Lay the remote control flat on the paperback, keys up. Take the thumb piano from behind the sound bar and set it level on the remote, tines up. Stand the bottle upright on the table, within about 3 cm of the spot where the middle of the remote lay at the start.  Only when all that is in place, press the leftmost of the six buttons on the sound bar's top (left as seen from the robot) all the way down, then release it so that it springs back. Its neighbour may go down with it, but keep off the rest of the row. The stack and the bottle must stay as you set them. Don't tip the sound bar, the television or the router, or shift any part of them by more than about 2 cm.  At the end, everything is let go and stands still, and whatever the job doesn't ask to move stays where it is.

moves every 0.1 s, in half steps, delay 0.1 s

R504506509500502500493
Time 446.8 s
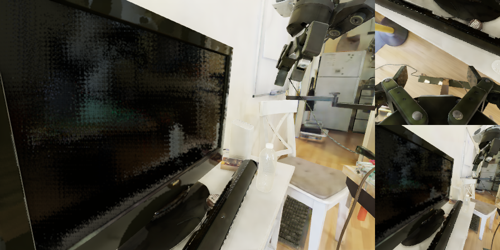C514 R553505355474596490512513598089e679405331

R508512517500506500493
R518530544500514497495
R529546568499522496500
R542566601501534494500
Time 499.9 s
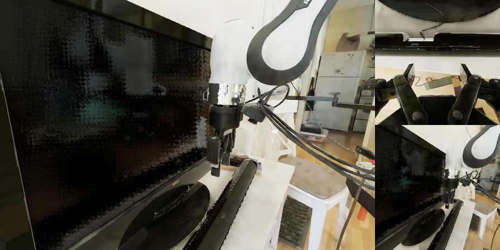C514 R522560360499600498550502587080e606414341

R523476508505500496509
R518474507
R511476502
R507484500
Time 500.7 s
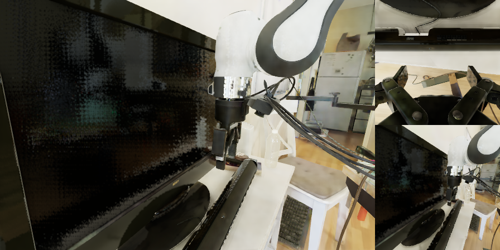C514 R526556361501600500550500587089e609412340

R496506501
R496506501
R496506501
R496506501
R496506501
R494504502
R494502502
R491500502
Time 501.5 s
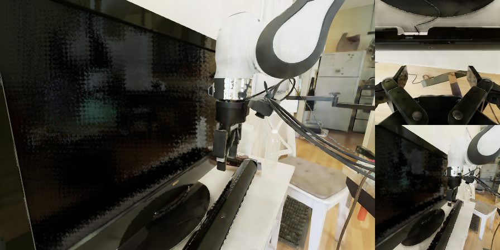C514 R526557361501600500550499587089e609412341

R491500502
R493500500
R496500501
hold
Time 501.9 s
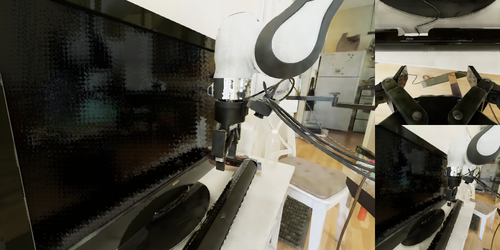C514 R525557361501600500550499587089e609412341

hold
hold
hold
hold
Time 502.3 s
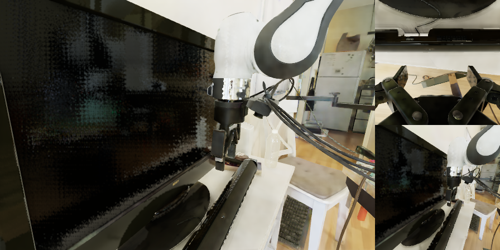C514 R525557361501600500550499587089e609412341

hold
hold
hold
hold
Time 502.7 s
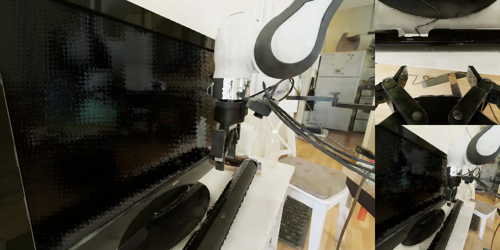C514 R525557361501600500550499587089e609412341

hold
hold
hold
hold
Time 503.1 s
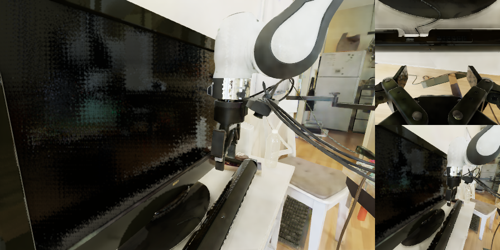C514 R525557361501600500550499587089e609412341

done
